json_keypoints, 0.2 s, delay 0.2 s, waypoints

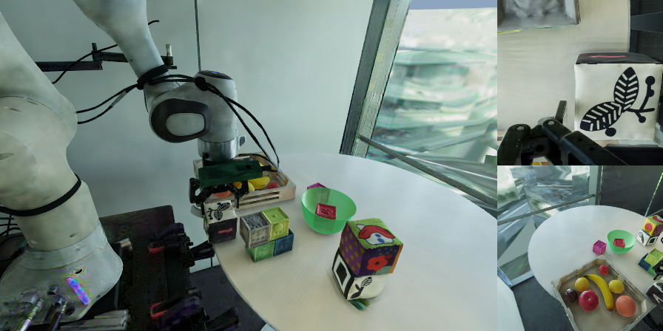R 317 57 77, 1 1 -100, -100 4 -1, 88. Camera 189 -449 493, 33 82 -47, 93 -36 4
{"arm": {"points": [315.7, 55.4, 196.7, 371.3, 54.4, 77.4, 263.4, 59.1, 76.1]}}

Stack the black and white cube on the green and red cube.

{"arm": {"points": [314.9, 52.5, 172.4, 368.5, 51.5, 52.2, 260.5, 54.1, 52.6]}}
